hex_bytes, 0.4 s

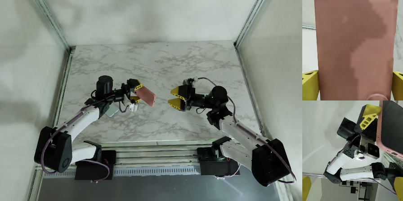R 74 705 376, -99 -5 12, -4 100 7, 93. L -71 784 451, 87 33 36, -20 91 -36, 75. Camera 985, -2 89 46, 100 2 0

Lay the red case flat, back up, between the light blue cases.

80A7E980681480E7F00057709699D53286D25675A7
